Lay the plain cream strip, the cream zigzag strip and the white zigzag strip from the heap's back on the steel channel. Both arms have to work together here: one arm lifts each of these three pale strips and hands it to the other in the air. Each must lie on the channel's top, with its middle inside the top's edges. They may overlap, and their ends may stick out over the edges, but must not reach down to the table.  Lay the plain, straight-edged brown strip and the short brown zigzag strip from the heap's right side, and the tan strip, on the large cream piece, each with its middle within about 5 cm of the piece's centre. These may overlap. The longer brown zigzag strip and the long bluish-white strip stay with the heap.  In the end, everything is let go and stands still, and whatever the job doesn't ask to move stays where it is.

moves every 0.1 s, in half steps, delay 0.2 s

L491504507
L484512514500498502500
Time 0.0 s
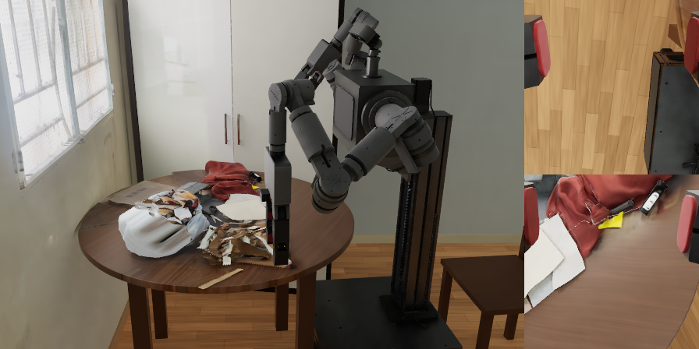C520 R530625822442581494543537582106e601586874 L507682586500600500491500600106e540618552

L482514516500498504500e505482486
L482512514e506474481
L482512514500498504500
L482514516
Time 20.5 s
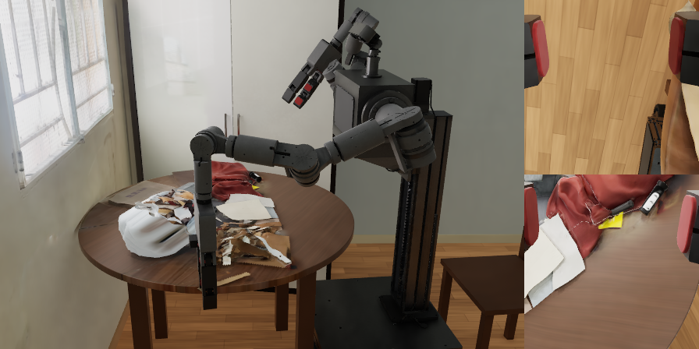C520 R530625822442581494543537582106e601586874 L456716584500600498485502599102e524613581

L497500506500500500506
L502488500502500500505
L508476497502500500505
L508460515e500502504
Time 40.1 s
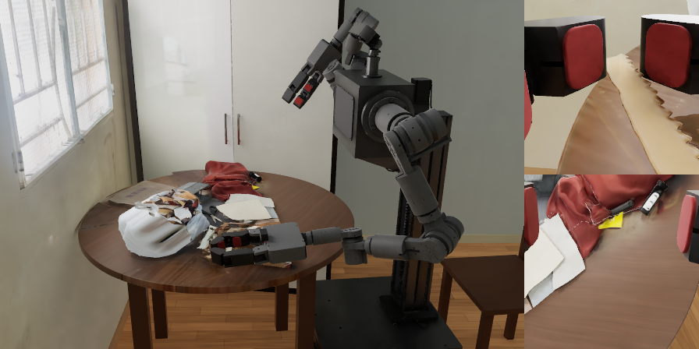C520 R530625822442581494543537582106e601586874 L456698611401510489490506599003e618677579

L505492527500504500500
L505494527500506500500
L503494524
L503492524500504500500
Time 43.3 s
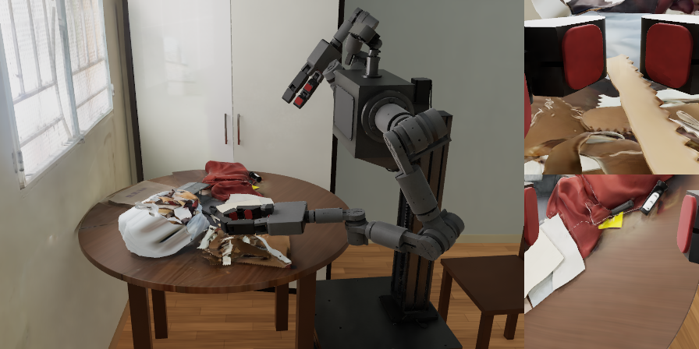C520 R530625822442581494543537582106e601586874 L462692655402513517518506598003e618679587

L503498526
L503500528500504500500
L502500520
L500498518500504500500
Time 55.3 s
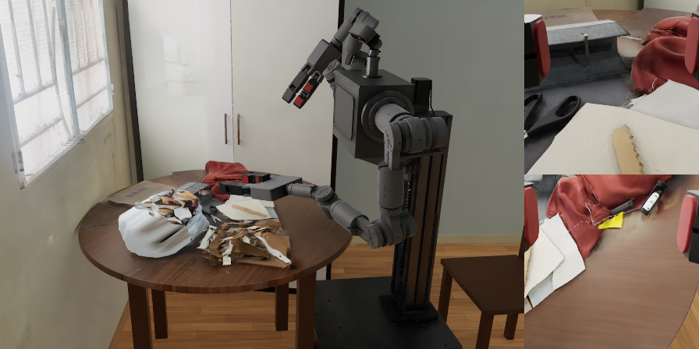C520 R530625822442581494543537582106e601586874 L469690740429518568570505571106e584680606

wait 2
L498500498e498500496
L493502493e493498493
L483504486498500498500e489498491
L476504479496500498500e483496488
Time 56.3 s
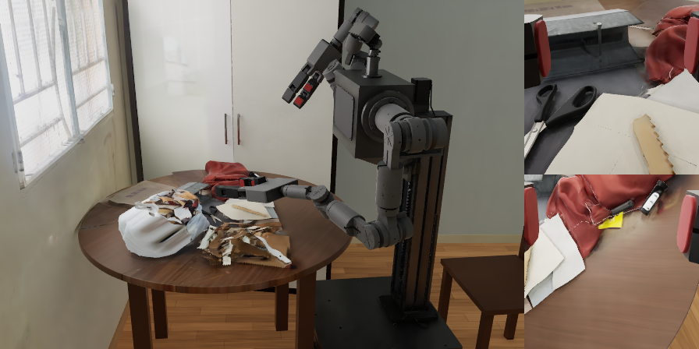C520 R530625822442581494543537582106e601586874 L465693735430521568570506571106e579679602

L465508466492502495500e463486474
L467506466492504495500e461484472
L471504469492506495500e459482470
L479502472492508495500e459478470
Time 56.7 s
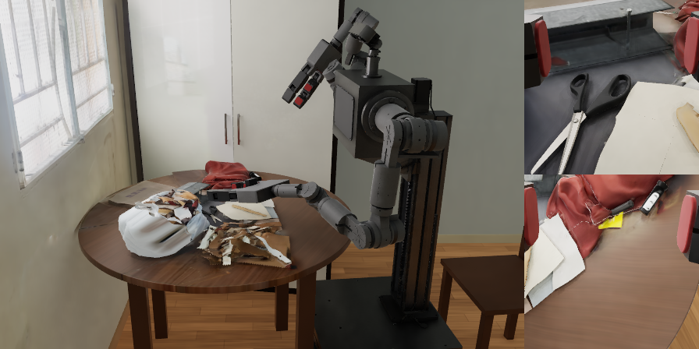C520 R530625822442581494543537582106e601586874 L457695728431528567571508570106e572677597

L486500476491510493500e457476469
L492494481491512493500e455472471
L501490488492514495500e457470467
L509488491492516495500e461470468
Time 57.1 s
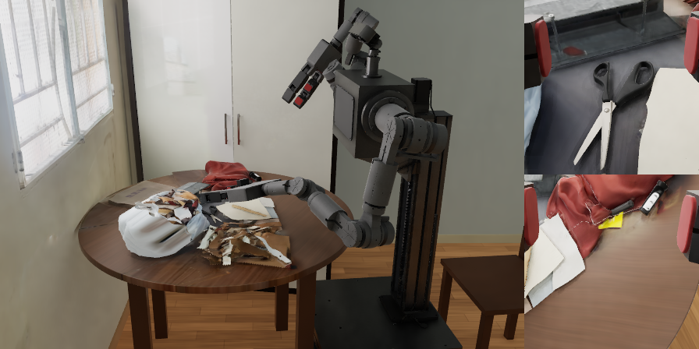C520 R530625822442581494543537582106e601586874 L453695722437535569576510564106e563672591

L517484494492516497500e463468470
L526478499494518497500e463466468
L532476501494520497500e465466470
L538474504494520497500e469466475
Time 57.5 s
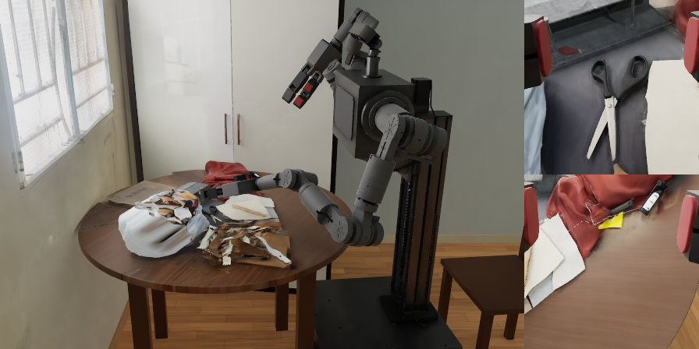C520 R530625822442581494543537582106e601586874 L455692720446540574583512555106e555666585

L542470506496520500500e472468475
L544470507498520500500e476468475
L544472505498518500500e478470480
L542474504498516500500e482474482
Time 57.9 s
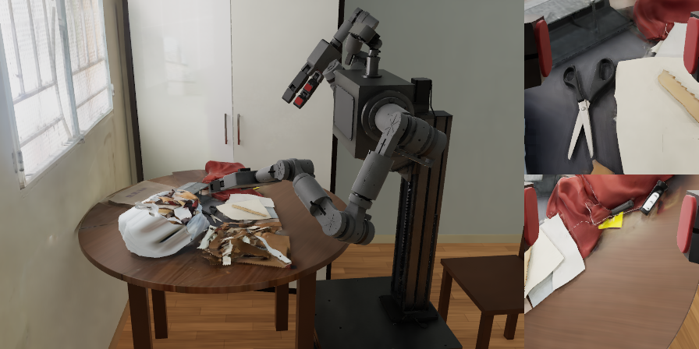C520 R530625822442581494543537582106e601586874 L465686722460544580591513539106e548658579

L538476504498516502500e485478486
L532480503498512502500e487482489
L522486502500508500500e491486493
L512492501e494492495
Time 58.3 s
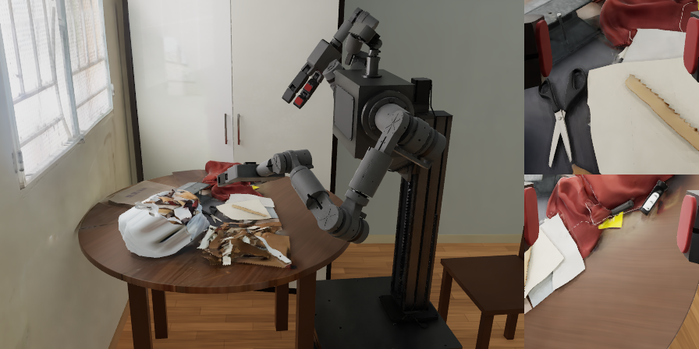C520 R530625822442581494543537582106e601586874 L472681723467544583595515529106e545654575

L506496501e496496500
hold
hold
hold
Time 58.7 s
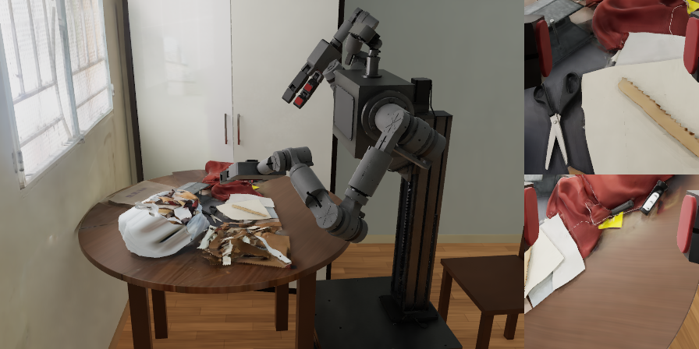C520 R530625822442581494543537582106e601586874 L474679722469544584595515527106e544652574

hold
L490508485496500500500e496494496
L463528446490496497500e499492488
L440548399485492492500e508496479
L436556364483492490500e513496473
L453546352487496489500e518496468
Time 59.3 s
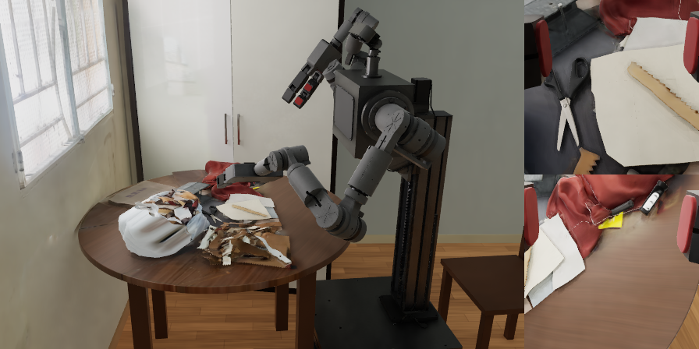C520 R530625822442581494543537582106e601586874 L470683715469549581595514528106e544651572

L479528357493500487500e519496468
L501504377499506488500e517496472
L514484405505508490500e514494477
L519472436509508495500e514498481
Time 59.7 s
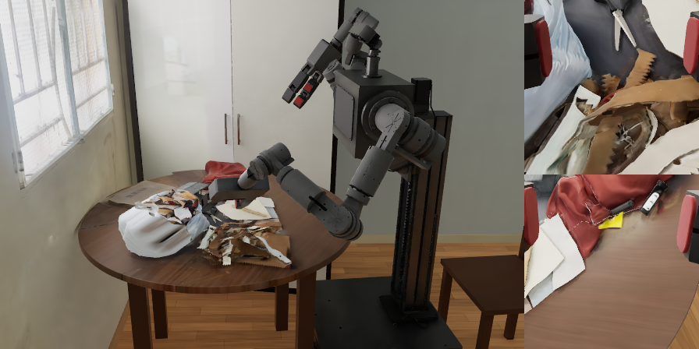C520 R530625822442581494543537582106e601586874 L461691684471558576595509529106e548650566

L514478463506506499500e509498489
L505490488e504500496
L502498498
hold
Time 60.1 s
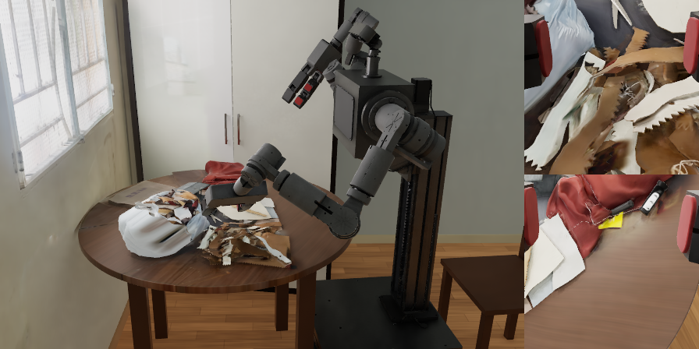C520 R530625822442581494543537582106e601586874 L462687671476556580597505525106e550650563

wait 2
R498500496498500498500e500498500
R494502481492502495500e500490498
R486504462485506490500e498482496
R480504446479510486500e497472494
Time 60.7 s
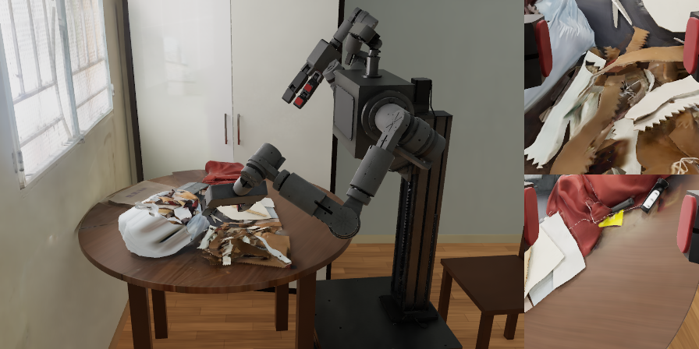C520 R530626821443582492544538582106e601585874 L462687671476556580597505525106e550650563

R469506434474514483500e493464493
R457508429468520481500e489460491
R446512426466524478500e483452488
R433518429466528476500e475444485
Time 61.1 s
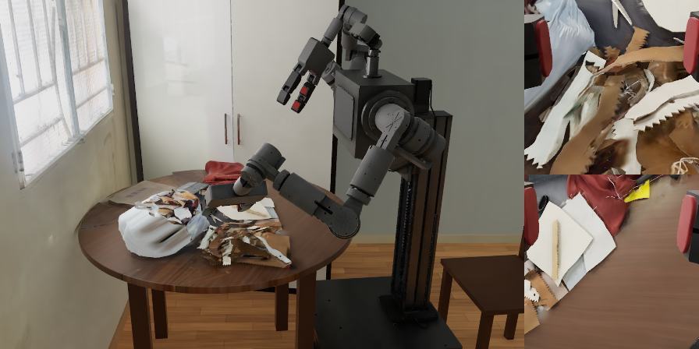C520 R524627808452586482555546570106e600579873 L462687671476556580597505525106e550650563

R420526435467532474500e468440482
R407536446469536475500e460440482
R400550459472538477500e452442479
R396564473476538479500e446448478
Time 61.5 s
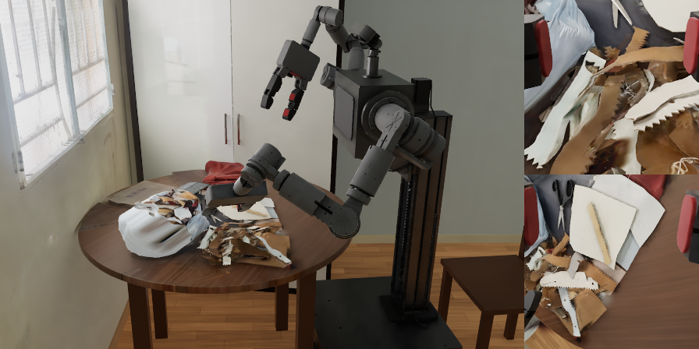C520 R509631793462587469576549543106e594568870 L462687671476556580597505525106e550650563

R399578489480538480500e438452477
R403588502484538482500e434458475
R412596513488536483500e430464475
R425600520492532485500e430472477
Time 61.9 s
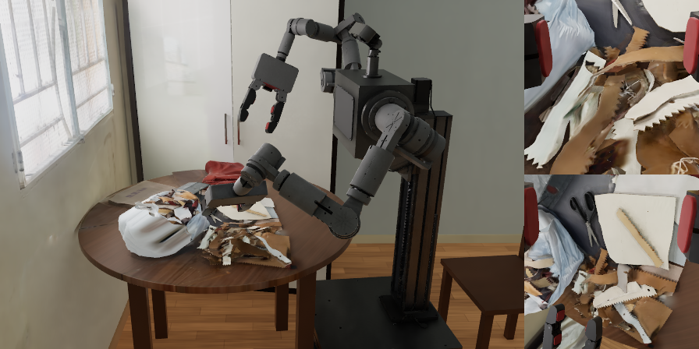C520 R487645788465587464591540510106e583557865 L462687671476556580597505525106e550650563

R439598524495528489500e434480477
R451592525497524490500e440488480
R463582524497520492500e446492482
R476568522499516494500e457496485
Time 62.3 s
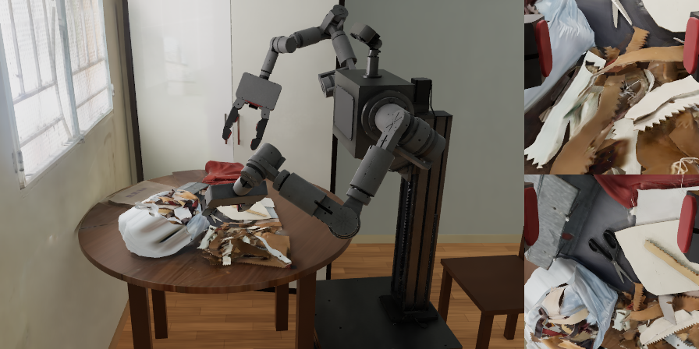C520 R471665792466588467594531486106e569551860 L462687671476556580597505525106e550650563

R484550516500510496500e469498489
R491528509e483500494
R498510504e494500497
hold
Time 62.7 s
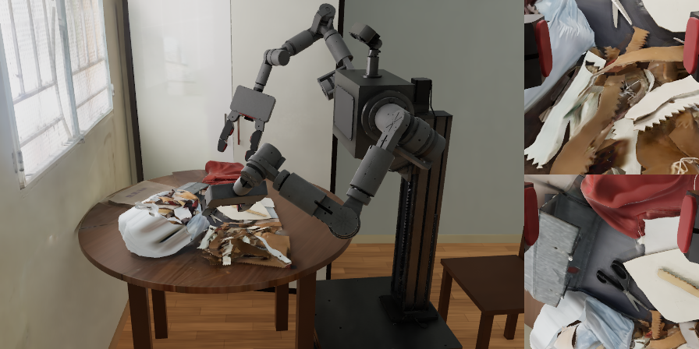C520 R467678795467589469593527476106e560550858 L463687671476556580597505525106e550650563

hold
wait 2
R498502496498502500500e498500500
R494506483494506499500e490504499
R488512465488510497500e478508498
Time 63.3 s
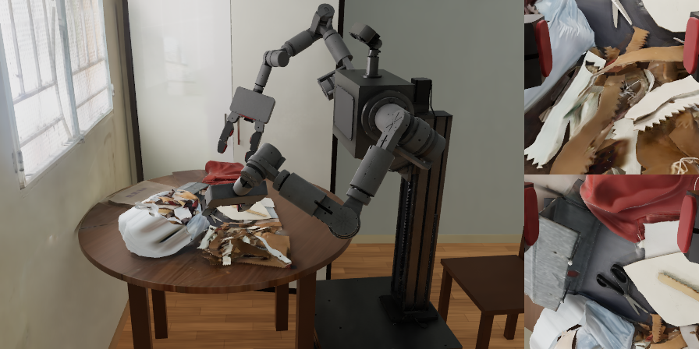C520 R466679796466589469593527475106e559551857 L463687671476556580597505525106e550650563

R485520448482514496500e468512497
R485524430477518493500e462516496
R481526417471522491500e454522495
R482528406467526488500e448528495
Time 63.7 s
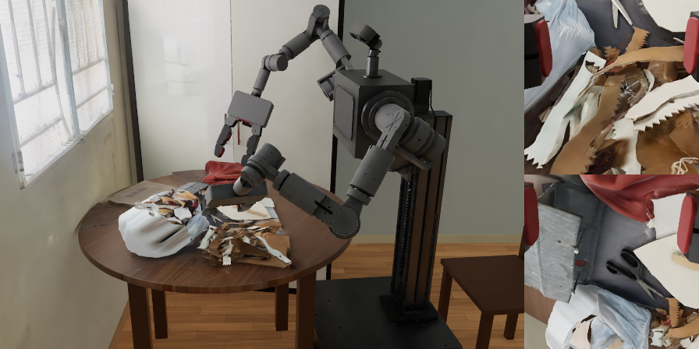C520 R463682787465586463591521464106e554552857 L463687671476556580597505525106e550650563

R487526396461528486500e446534496
R489524390458530483500e444540496
R494520389454534479500e444548494
R496512387450536475500e444554496
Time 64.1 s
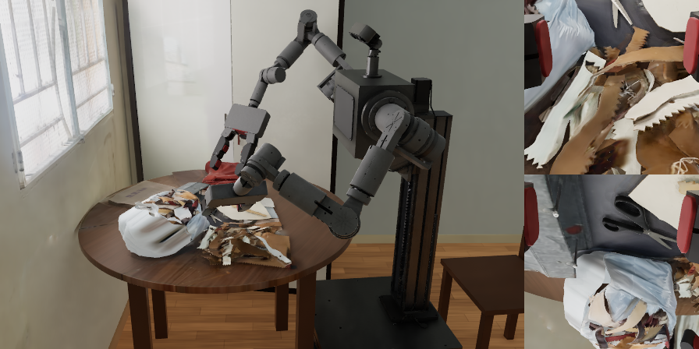C520 R459687766464578448583501444106e543559856 L463687671476556580597505525106e550650563

R497506391447536470500e448560495
R501498400445536470500e452566497
R502492410445538468500e457562491
R498486425444540462500e464568496
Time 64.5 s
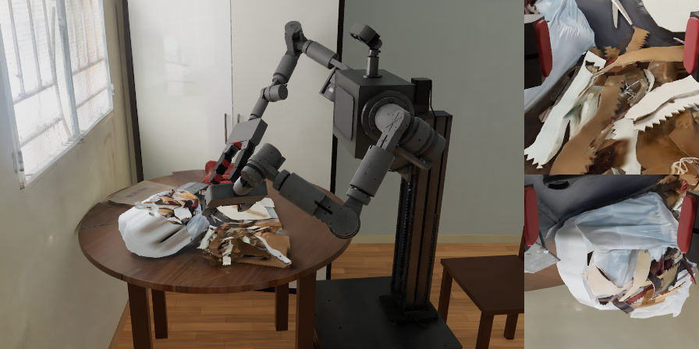C520 R458689742461561431561461431106e532571855 L463687671476556580597505525106e550650563

R498482439444538462500e470572497
R497480453445534464500e476570497
R493478467447534464500e482568498
R492478481451532467500e488564499
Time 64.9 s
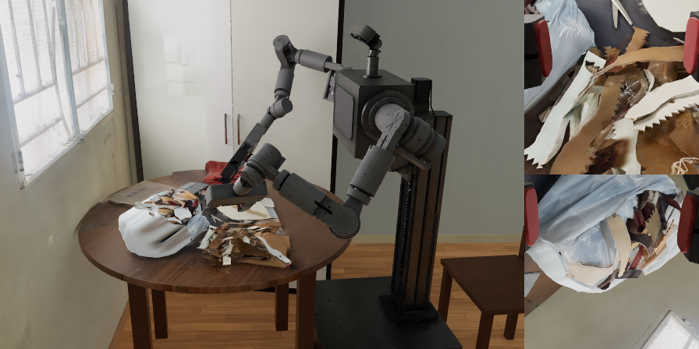C520 R458685726454541421526421444106e525585854 L463687671476556580597505525106e550650563

R490480495453528469500e494558499
R490484503459526472500e498552500
R491486507466522476500e500544502
R493490511472518481500e502534502
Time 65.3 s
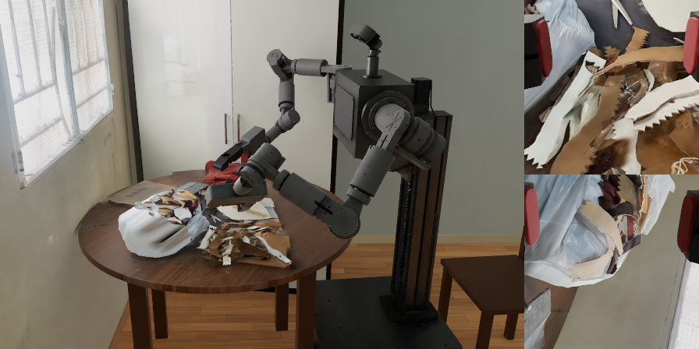C520 R456680723444525421494404474106e522598854 L463687671476556580597505525106e550650563

R495494512479512486500e502526500
R497498506489506493500e502514500
Re500506500
hold
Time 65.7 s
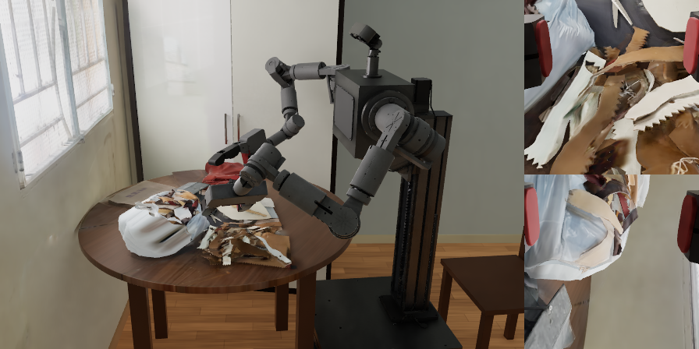C520 R454678725437518424479402495106e522605854 L463687671476556580597505525106e550650563

hold
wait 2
R503502494496502496500e496506496
R508506477484504484500e486524482
R517512454469510471500e476550463
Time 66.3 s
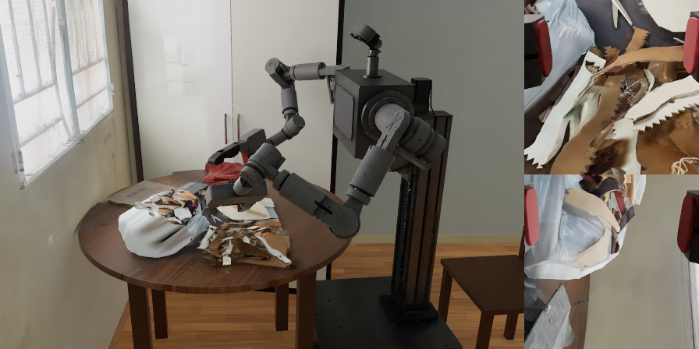C520 R454678725437517424479402495106e522607853 L463687671476556580597505525106e550650563

R529520437454514459500e472576445
R538528430443518448500e475598429
R546536430436524439500e486612420
R551544437433528431500e503622412
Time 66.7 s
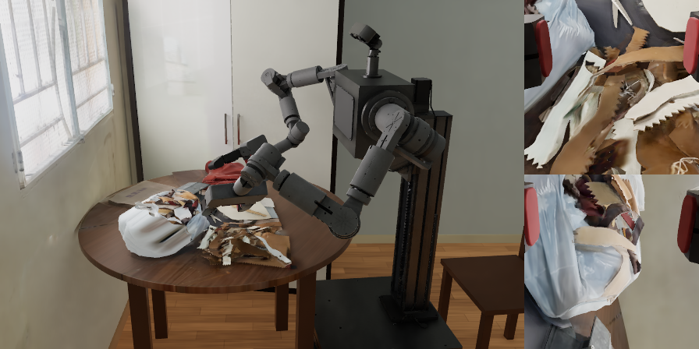C520 R458680715435512425456413524106e518619844 L463687671476556580597505525106e550650563

R558554448431532428500e522620410
R560558462435536431500e538618409
R561560474442534436500e549600419
R558556486454532445500e551578433
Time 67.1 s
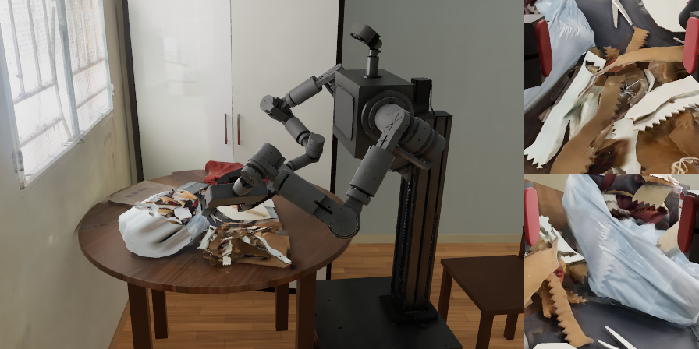C520 R469690703425513435435468569106e520643827 L463687671476556580597505525106e550650563

R549546493466526458500e544558448
R530528497480514476500e527532471
R512510499493504491500e509510491
hold
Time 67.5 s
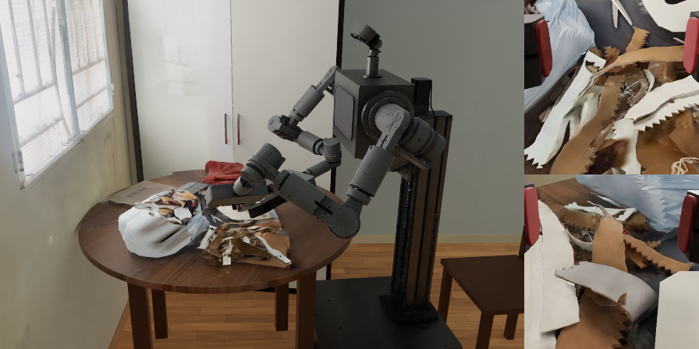C520 R481701699419524446448517584106e529659813 L463687671476556580597505525106e550650563

hold
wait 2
R490504495498504500480
R479506488498506500480
R477506486498506498500
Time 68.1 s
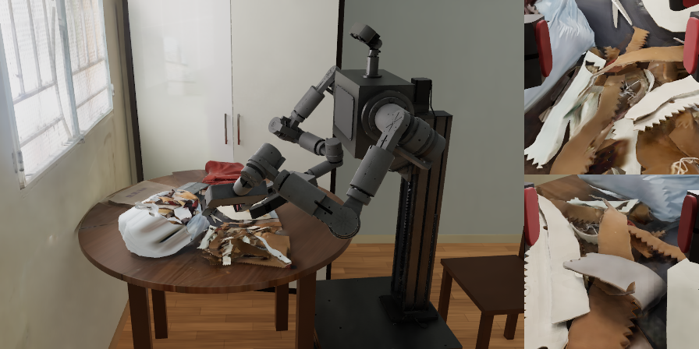C520 R480701700419523447450517585097e530660812 L463687671476556580597505525106e550650563

R479506486496504498500
R479508486496504500482
R477508486496506500480
R477506486496506500500
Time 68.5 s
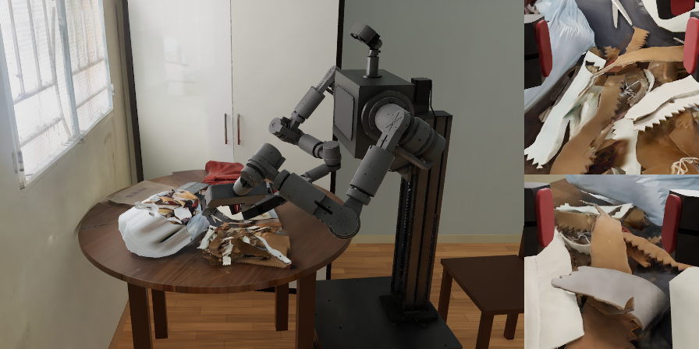C520 R474703697416523450454519586072e530661808 L463687671476556580597505525106e550650563

R479506486
R481510486498504498491
R481512486498504498491
R479512486496504500508
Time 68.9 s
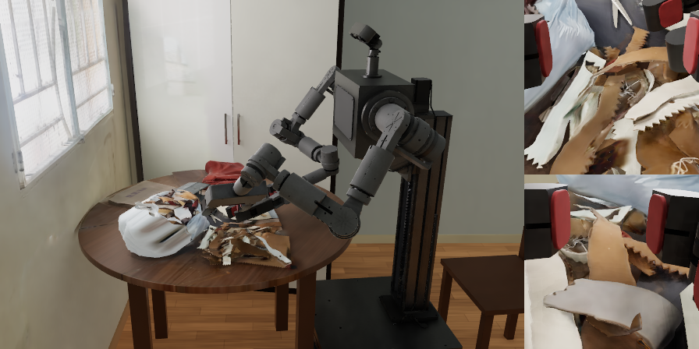C520 R470704694415522452456521587055e531662805 L463687671476556580597505525106e550650563

R485520490
R489522493
R492514495
R498508498
